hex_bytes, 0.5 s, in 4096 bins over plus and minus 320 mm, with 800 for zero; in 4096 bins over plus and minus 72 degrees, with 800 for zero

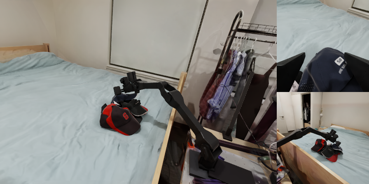R -84 453 987, -56 50 66, 77 0 64, 86. Camera 592, 5 42 91, 99 -11 0

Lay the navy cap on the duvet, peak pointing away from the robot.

75E80486F8007EE7F5000
